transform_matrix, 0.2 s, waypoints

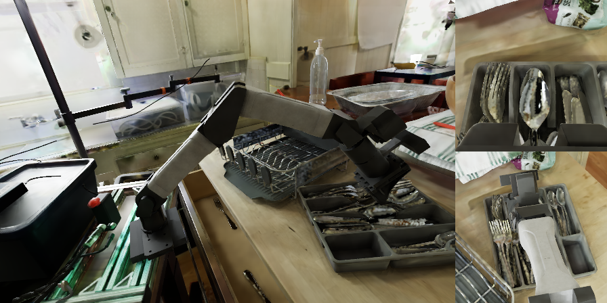R 543 -242 48, 61 -24 -76, -38 -93 -1, 8. Camera 51 -532 444, 30 85 -43, 92 -38 -11
matrix: 0.699 -0.377 0.608 0.543 -0.290 -0.926 -0.241 -0.242 0.653 -0.008 -0.757 0.048; gripper: 0.008

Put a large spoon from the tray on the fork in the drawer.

matrix: 0.665 -0.378 0.644 0.529 -0.277 -0.926 -0.258 -0.235 0.693 -0.007 -0.721 0.117; gripper: 0.000
